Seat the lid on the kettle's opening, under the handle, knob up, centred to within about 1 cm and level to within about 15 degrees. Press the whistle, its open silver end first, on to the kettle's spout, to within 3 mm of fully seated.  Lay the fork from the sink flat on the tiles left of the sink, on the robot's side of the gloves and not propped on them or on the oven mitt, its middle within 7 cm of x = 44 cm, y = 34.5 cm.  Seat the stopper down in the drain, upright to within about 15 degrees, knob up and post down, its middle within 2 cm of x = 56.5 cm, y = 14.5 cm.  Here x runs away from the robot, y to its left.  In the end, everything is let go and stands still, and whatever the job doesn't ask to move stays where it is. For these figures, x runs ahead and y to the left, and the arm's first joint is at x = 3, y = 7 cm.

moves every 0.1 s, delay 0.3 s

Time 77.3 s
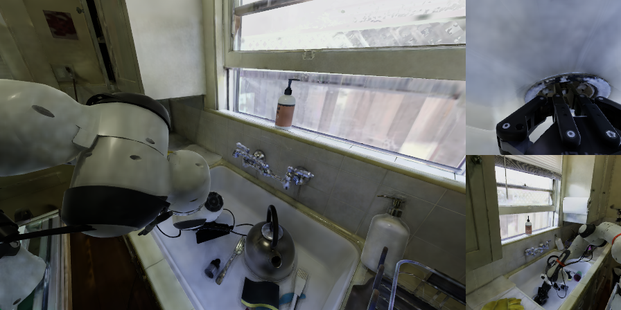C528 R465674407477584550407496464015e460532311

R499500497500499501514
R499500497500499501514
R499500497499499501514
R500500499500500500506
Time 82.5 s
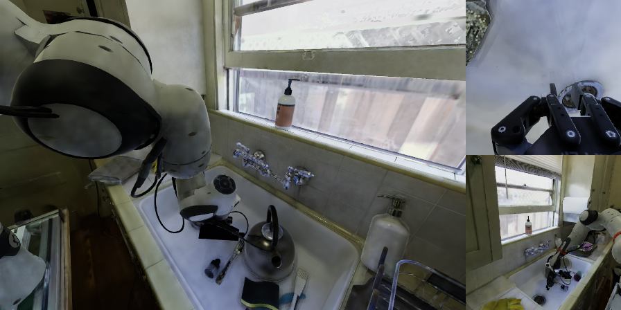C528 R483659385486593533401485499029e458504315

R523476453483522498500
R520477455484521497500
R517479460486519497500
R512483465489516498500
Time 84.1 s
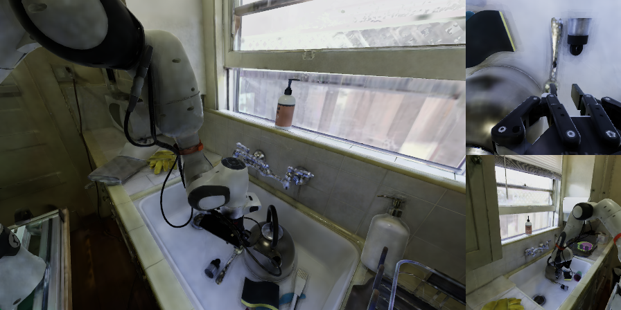C528 R502648357500600501415500553029e446488333

R495496490
R495496490
R495496490
R496497491
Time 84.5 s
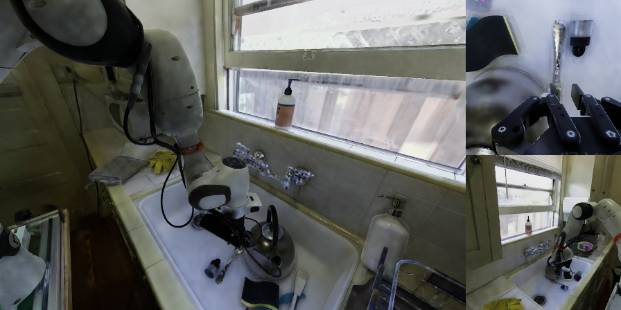C528 R503647356501600500416501554029e445487334

R497497494
R498498497
hold
hold
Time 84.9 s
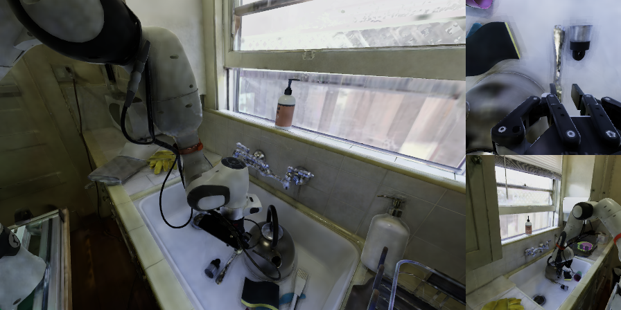C528 R502647354501600499417501555029e445486334

hold
hold
hold
hold
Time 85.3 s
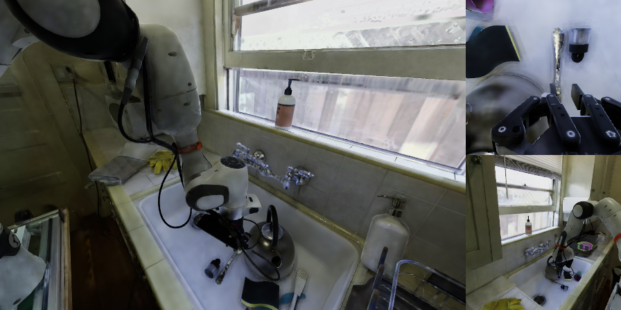C528 R502646354500600499417501555029e445486334

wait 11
R501515501
R501529501
R502529502
R504534503500499500500
R505533504
R506530504
R506528504
R506524504
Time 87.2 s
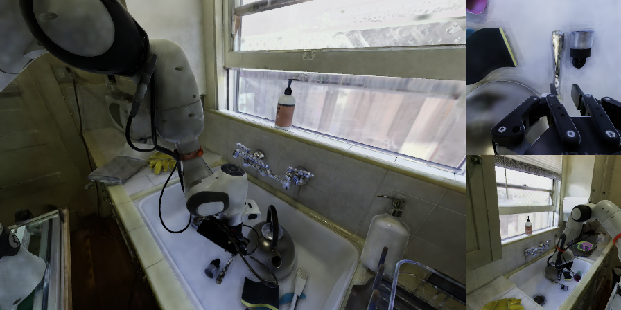C528 R501653353499600498417500555029e447491335

R506520505
R506515505
R506513504
R506512504
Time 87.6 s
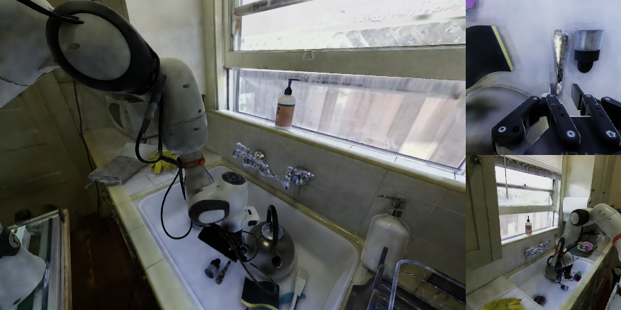C528 R501660353498600498417500555029e449497336

R505512504
R504513503
R504512503
R504510503
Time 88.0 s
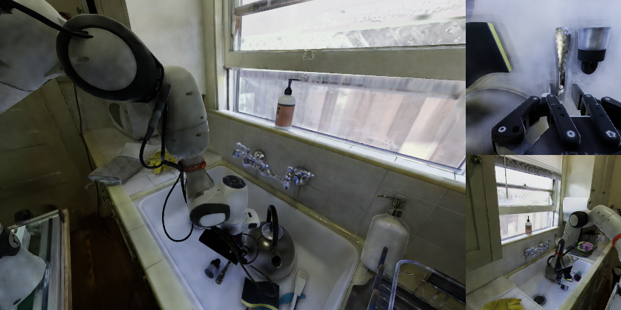C528 R501663353498600498416500555029e450500336

R504507503
R504505504
R504504504
R504503503
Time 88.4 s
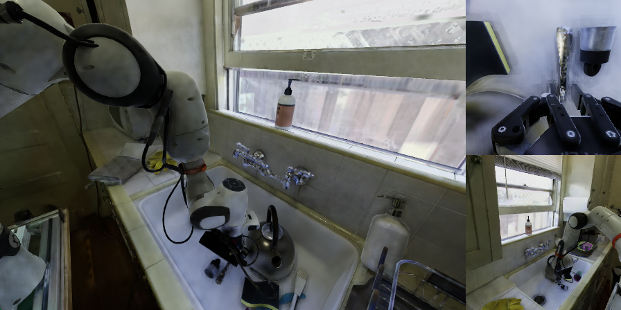C528 R501665353498600498416500555029e451502336

R503503502
R502503501
R501502500
hold
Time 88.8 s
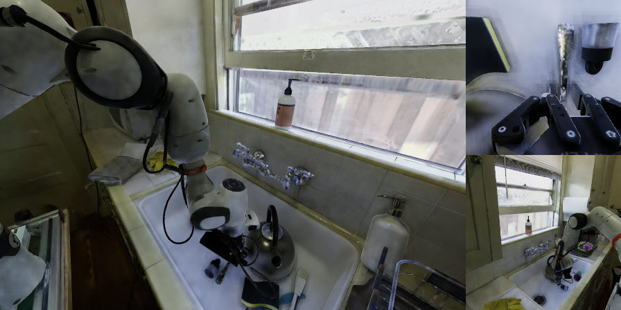C528 R502666354499600498416500555029e451503336

hold
hold
hold
hold
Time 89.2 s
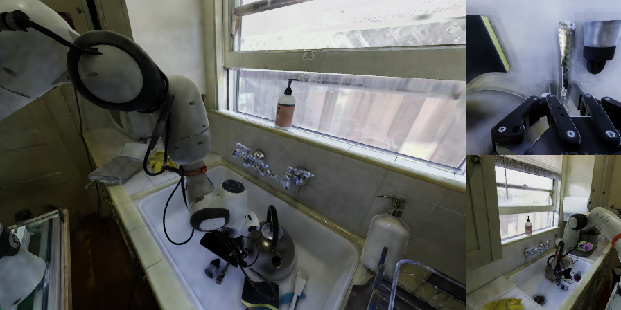C528 R502667354500600499417501555029e451503336

hold
R500499500500499500471
R500499500500499500471
R500499500500500500475
R500499500500500500484
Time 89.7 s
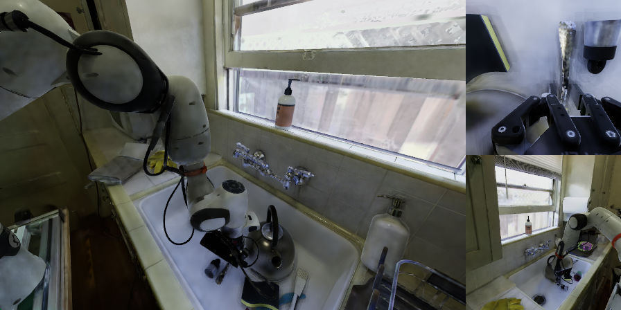C528 R502667354500600499416500555027e451504336

R500499500500500500493
R500499500500500500493
R500499500500500500493
hold
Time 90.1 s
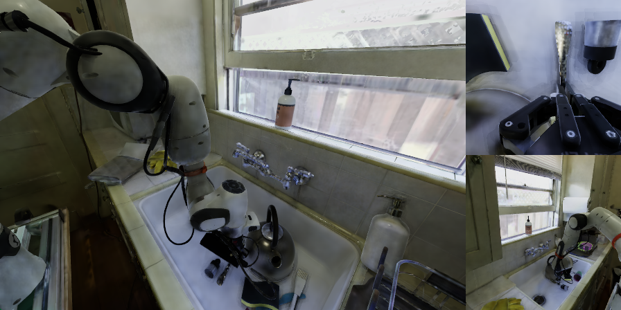C528 R502667354500600499416500555007e451503336

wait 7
R500481500
R500464500
R494450502
R485441504
R471447509499502502493
R459456515498503503493
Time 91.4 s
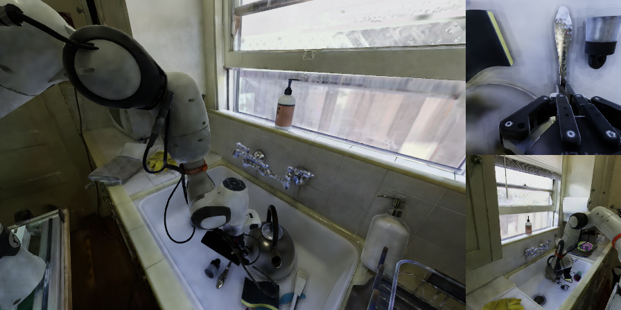C528 R504663355501600500416501555007e450501336

R450466519498504503493
R447474522498505503493
R448477522498506502493
R451478521498507501493
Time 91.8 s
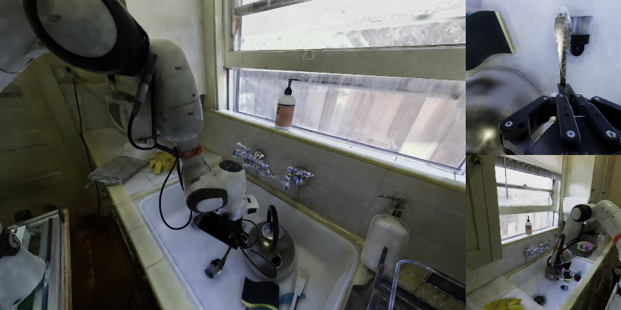C528 R500650359502600501416501554007e445489336

R463481513499507500493
R465481512499507500493
R466480512499507499493
R462479516499508499493
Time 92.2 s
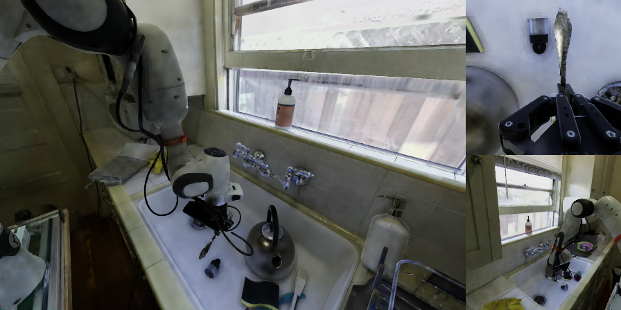C528 R487644368499600500417499555007e438482341

R468482513499507499493
R466481515499507499493
R466480515499507499493
R463479517499507499493
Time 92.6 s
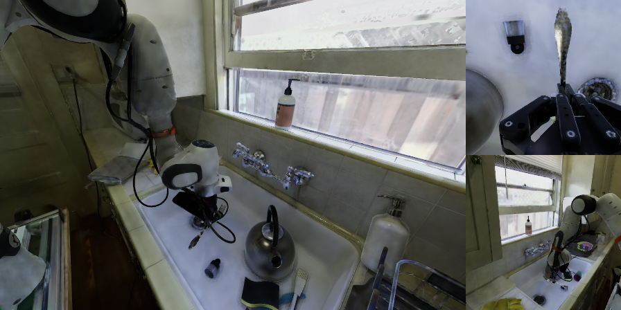C528 R478640374499600500418499558007e432477344

R470482512499507499493
R468481513499507499493
R466480514499507499493
R463479516499508499493
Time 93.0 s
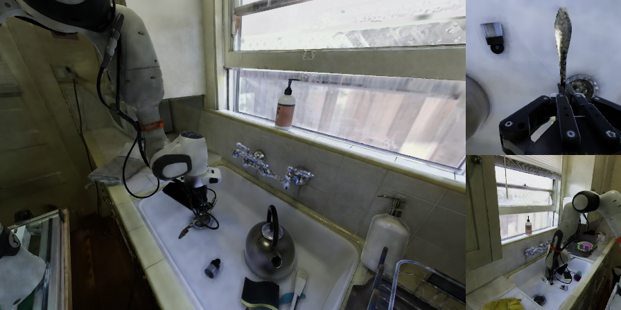C528 R468636381500600500420499560007e426473348

R469482513499507499493
R467482514499507500493
R466481514499508500493
R462480516498508500493
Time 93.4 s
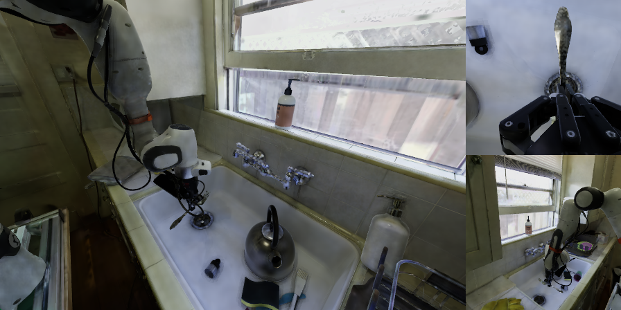C528 R459632388501600500422500562007e418470350

R468482512498507500493
R466482513498507500493
R465481514498508500493
R462480516498509500493
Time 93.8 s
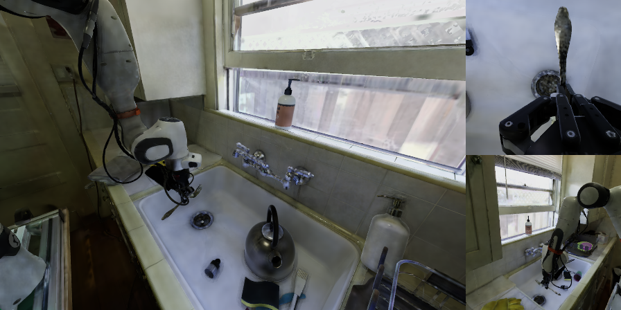C528 R450628394502600501424501565007e410466352

R468483512499508501493
R467482513499507501493
R466482513498508501493
R464480515498508500493
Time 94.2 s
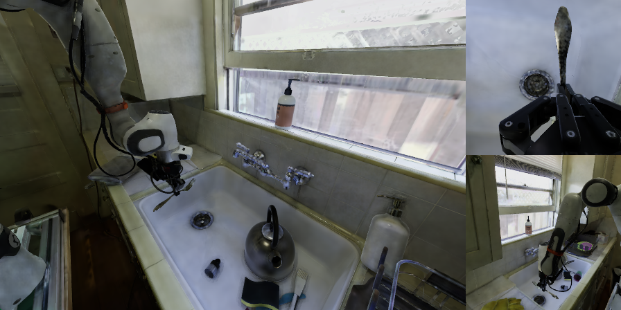C528 R441624401503600500426502567007e402464353

R469483512498507500493
R467483514498507500493
R467483515498507500493
R465481518498507499493
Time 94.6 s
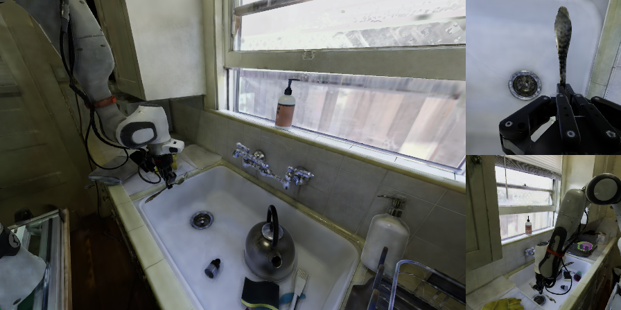C528 R432620407503600500429502570007e395461353

R472484515498506500493
R472485516498506500493
R475487514498507500493
R477488514498507499493
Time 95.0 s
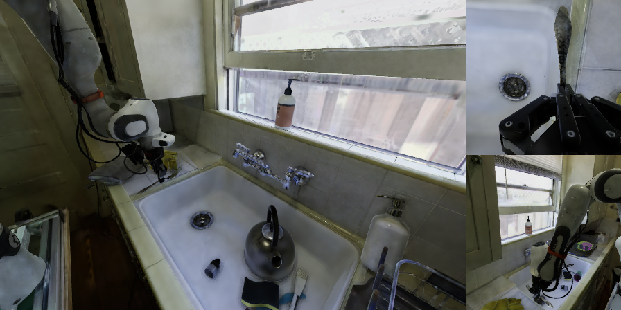C528 R422616413504600500431502573007e389459352

R479490513498506499493
R484492509498505499493
R490499505497504500493
R495504501497504500493
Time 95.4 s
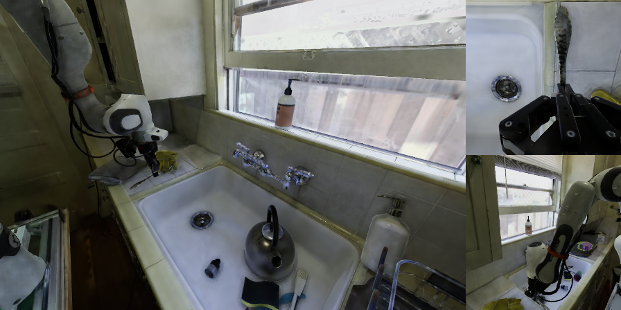C528 R414613418504600500434502575007e385458352

R498508500497504500493
R499511500498504499493
R498513501498503499493
R497514503498503499493
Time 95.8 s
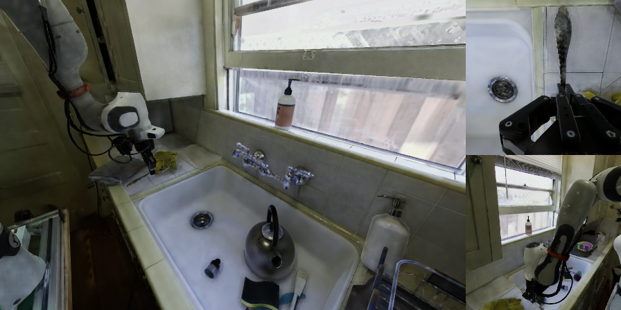C528 R411612420504600500435503576007e383458352

R497515505499503500493
R497513506499504500493
R498510505500504500493
R499507505500504500493
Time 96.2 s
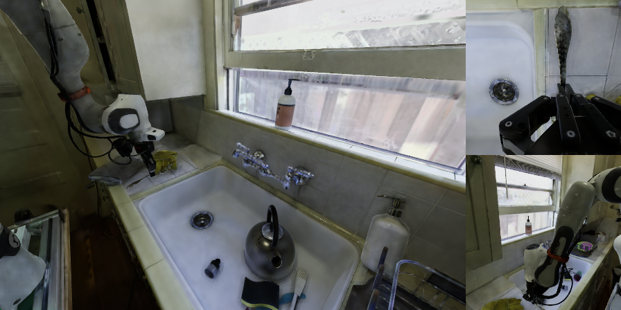C528 R411614419504600498435504576007e383459353

R499505505500504500493
R499504505500504500493
R499504504500504500493
R499504503500503500493
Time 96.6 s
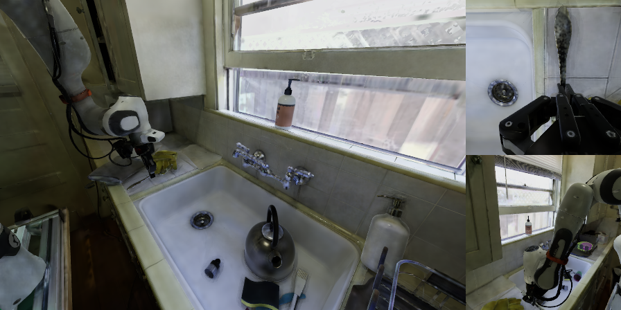C528 R410616420504600498435504575007e383461355

R499504502
R499503501
hold
hold
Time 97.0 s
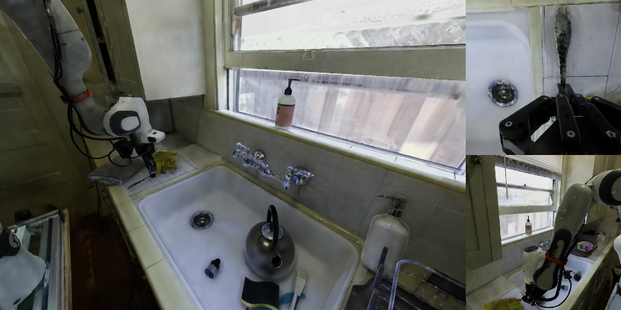C528 R410617421504600498437504577007e383461355

hold
hold
hold
hold
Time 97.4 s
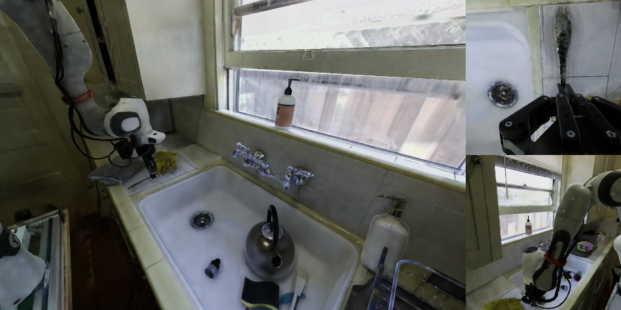C528 R410617421504600498437504578007e382462356

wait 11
R500503499
R500507499501501500493
R500510499
R501512500
R500514501
R500513501
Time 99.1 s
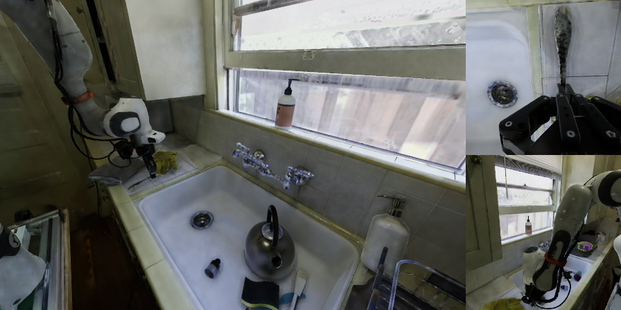C528 R410618421505600498438504578007e382462356

R500513502
R500513503
R501510503
R501509504
